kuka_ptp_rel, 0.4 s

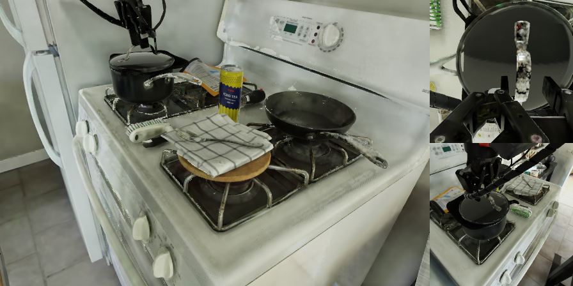R joints 36 7 -4 -105 -6 119 32, 539 320 181, 14 0 -99, -4 100 0, 45. Camera 228 -377 351, 54 65 -53, 79 -62 4

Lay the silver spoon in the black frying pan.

PTP_REL {A1 -0.10, A2 0.03, A3 0.15, A4 -0.05, A5 -0.03, A6 0.04, A7 0.06}
GRIP(45.4)
